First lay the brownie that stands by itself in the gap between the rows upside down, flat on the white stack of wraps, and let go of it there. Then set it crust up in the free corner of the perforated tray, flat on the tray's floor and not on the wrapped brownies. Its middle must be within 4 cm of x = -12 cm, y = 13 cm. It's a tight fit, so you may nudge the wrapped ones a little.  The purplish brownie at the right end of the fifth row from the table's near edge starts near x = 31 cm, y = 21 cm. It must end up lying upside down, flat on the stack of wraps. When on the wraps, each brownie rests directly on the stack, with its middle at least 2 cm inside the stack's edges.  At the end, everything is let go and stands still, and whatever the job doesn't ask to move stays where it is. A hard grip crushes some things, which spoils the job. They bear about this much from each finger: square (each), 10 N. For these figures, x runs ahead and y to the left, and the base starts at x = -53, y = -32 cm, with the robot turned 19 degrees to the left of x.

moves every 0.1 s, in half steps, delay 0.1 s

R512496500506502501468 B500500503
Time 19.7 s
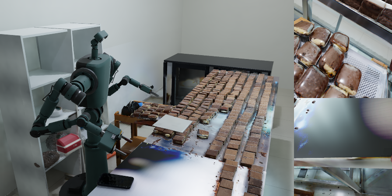C521 R474696574587549489471531409086e344682601 L523693775588547488502471404086e400702784 E500549

R523490503510506501468 L501494504
R549482505522512501481e587570472 L501494504
R572476508534518501495e639592469 L500498502
R592466510541520503500 L501498504
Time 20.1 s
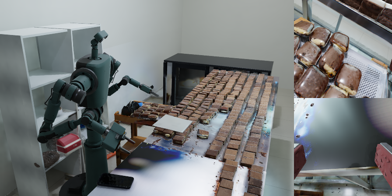C521 R481695575585552490464542417057e358691600 L523693775587547488502471404086e400702784 E500549

R601464515547524506500 L501496504
R607458518547524508500
R610456521550524509500
R606456524548524514500
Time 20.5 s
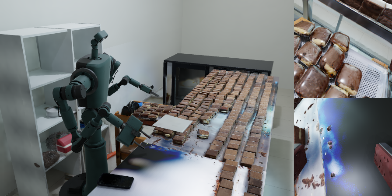C521 R502689578579561495447564444056e403703600 L523693775588547488502471404086e400702784 E500549

R605456528547524516500
R599454533545522522500
R592456538544518528500
R576468540539518531500
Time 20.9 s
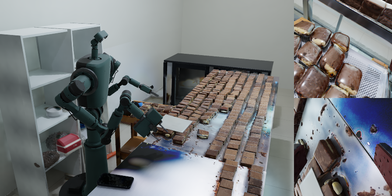C521 R523682585568573505429567479056e442692604 L523693775588547488502471404086e400702784 E500549

R562480540537520533500
R548496542537522535500
R540504543535522538500
R532512546533524538500
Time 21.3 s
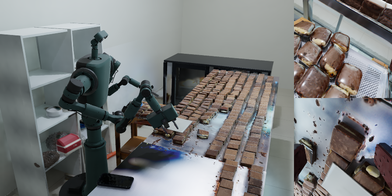C521 R534680593551584517414551506056e461677606 L523693776588547488502471404086e400702784 E500549

R528512547531526536500e537454491
R525512547529524534500e529470464
R522512541525522533500
R516508532520518528500
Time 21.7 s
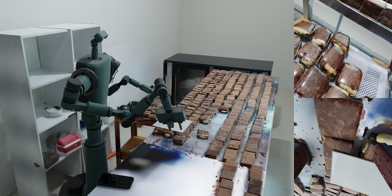C521 R540683604531590532407521531056e469668605 L523693776588547488502471404086e400702784 E500549

R513504522515514520500
R510502511510510513500
R505502505505506507500
hold
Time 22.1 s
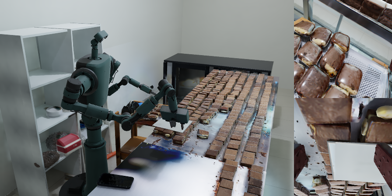C521 R543684611520589541410500543056e471665587 L523693776588547488502471404086e399702784 E500549

Re500498484
hold
hold
hold
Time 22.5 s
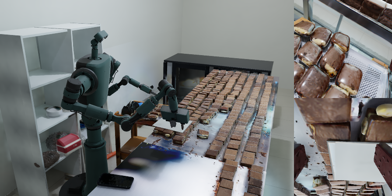C521 R543684612519589541410499543056e471664583 L523693776588547488502471404086e400702784 E500549

hold
B504497503
B507494506
B511491508
B514488510
B514488511
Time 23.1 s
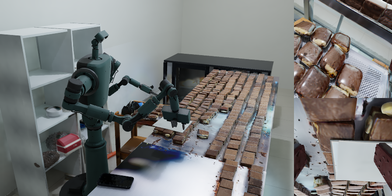C521 R545684611519589541409499543056e474664582 L523693776588547489503471404086e400702782 E500549

B515487511
B514487511
B514487511
B515487511
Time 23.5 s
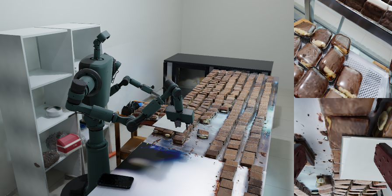C521 R550684611518589542409499541056e479664580 L524693775588547491505471404086e401702779 E500549

B515488511
B515488511
B514488511
B514488511
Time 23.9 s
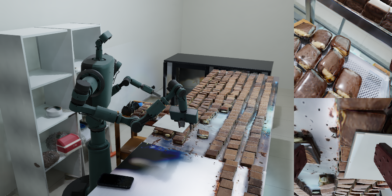C521 R556684611517589542408499539056e485664579 L526693774588547493507471405086e403702776 E500549

B514487511
B514487511
B515487511
B515487511
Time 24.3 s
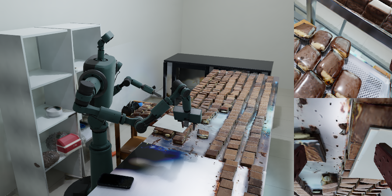C521 R560684611516589543407499536056e491664577 L527693774588547495510471405086e404702772 E500549

B515488511
B514488511
B514488511
B514488511
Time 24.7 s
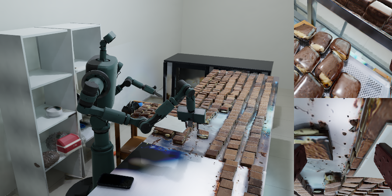C521 R565684611515589543406499534056e496664576 L529693773588547497512471405086e405702769 E500549

B514487511
B514487511
B514487511
B514487511
